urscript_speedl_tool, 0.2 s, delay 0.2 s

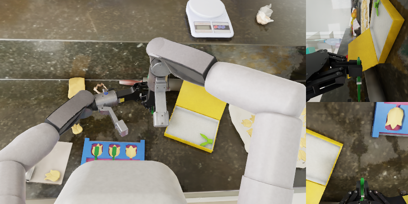R 66 755 490, -1 100 3, -100 0 -7, 6. L 61 760 584, 93 0 36, 0 100 0, 29. Camera 846, 7 82 57, 100 -9 0

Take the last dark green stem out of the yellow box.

speedl(in_tool([0.000, 0.000, 0.000, -0.01, 0.00, 0.00]), a=5) # right
rq_move(255) # right
speedl(in_tool([0.000, 0.000, 0.000, 0.00, 0.00, 0.00]), a=5) # left
rq_move(147) # left
